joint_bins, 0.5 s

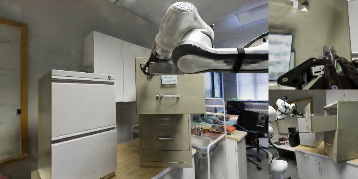R joints 29 -28 -4 -104 -50 117 56, 538 53 628, 81 -35 -47, 42 91 4, 8. Camera 46 515 552, 80 -60 3, -60 -80 -3

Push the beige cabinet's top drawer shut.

123 145 108 139 130 149 120 26
